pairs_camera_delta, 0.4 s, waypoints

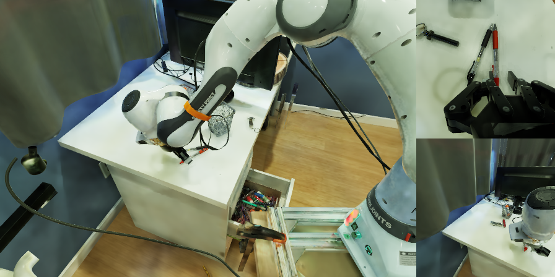R -81 72 917, 35 50 79, 59 54 -60, 34. Camera 712, -1 -72 -69

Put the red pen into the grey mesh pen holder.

position x=-3 y=+1 z=+11 rotation rx=+1.7 ry=-0.6 rz=-0.9 grip=+1
